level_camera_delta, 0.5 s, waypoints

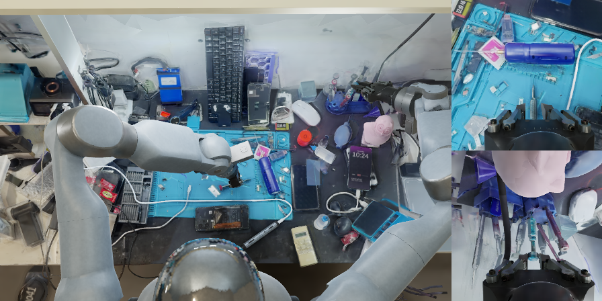R 426 1137 693, -45 63 64, -86 -11 -50, 18. L 55 1239 406, 27 96 8, 31 0 -95, 26. Camera 1269, 1 93 38, 100 -1 0

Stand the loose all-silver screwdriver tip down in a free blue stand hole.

R499507500500500500486 L500510500500500500501
